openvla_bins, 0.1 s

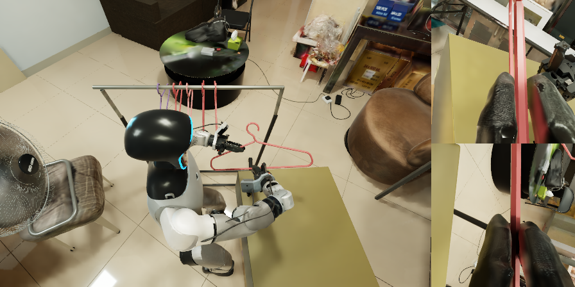R 157 102 836, -24 -38 89, -22 -87 -43, 6. L 101 22 815, 95 27 -16, -27 41 -87, 10. Camera 1584, 0 -58 -81

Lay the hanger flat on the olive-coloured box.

128 128 128 128 128 128 0 128 128 128 128 128 128 72
